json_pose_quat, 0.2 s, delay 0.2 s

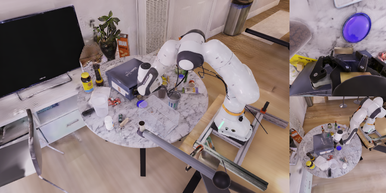R 625 75 21, 22 -11 -97, 40 92 -1, 88. Camera -80 898 1074, 45 -55 -70, -78 -63 0
{"arm": {"position": [0.625, 0.075, 0.021], "rotation": [0.118, 0.204, 0.971, -0.031], "gripper": 0.088}}

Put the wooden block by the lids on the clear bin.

{"arm": {"position": [0.618, 0.075, 0.017], "rotation": [0.115, 0.199, 0.973, -0.028]}}
